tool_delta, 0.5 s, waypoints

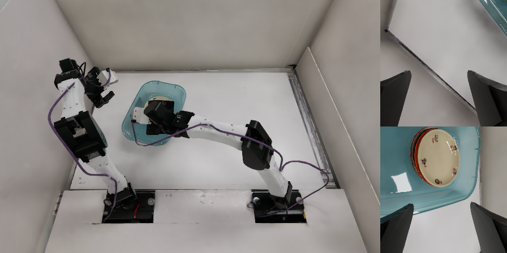R -125 733 495, -43 61 66, 13 -69 71, 86. L -408 722 607, 28 76 59, 54 39 -75, 85. Camera 906, -1 86 51, 100 1 0

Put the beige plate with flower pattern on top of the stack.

R486485473500499501501 L500500500500500500501
